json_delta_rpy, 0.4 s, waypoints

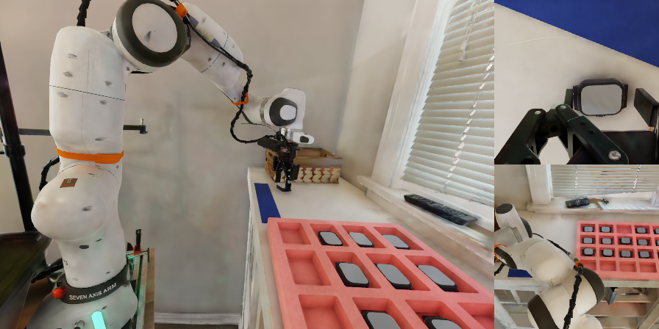R 571 132 24, -1 0 -100, -1 100 0, 68. Camera 150 -474 286, 39 89 -26, 92 -38 7

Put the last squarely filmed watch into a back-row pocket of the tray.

{"arm": {"position": {"x": 4.7, "y": -1.4, "z": -3.8}, "rotation": {"roll": -0.4, "pitch": -0.8, "yaw": 1.0}, "grip": 0.78}}
